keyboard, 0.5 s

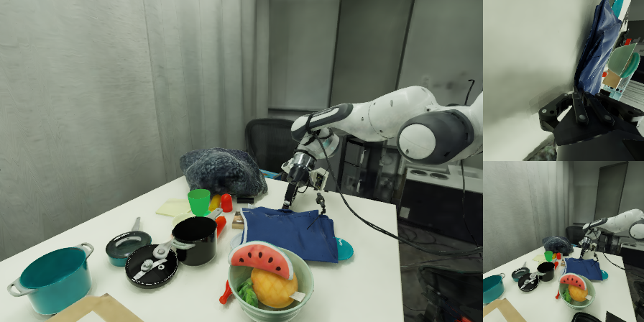R 150 432 730, -43 63 -64, -16 -75 -64, 9. Camera 449, 0 32 95, 100 1 0

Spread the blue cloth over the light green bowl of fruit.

> r2 x9
